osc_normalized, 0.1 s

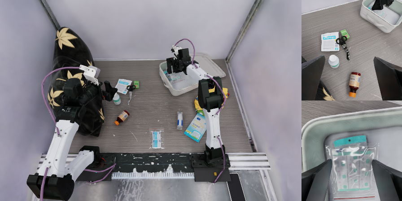R 592 -146 75, 69 31 -66, 34 -94 -9, 74. L 299 215 292, 84 -47 -29, -46 -88 10, 90. Camera -178 -10 947, 51 2 -86, 0 -100 -2

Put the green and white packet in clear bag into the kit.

[0.007, 0.007, 0.006, -0.003, -0.013, -0.002, 0.24, 0.000, 0.000, 0.000, 0.000, 0.000, 0.000, -1.00]
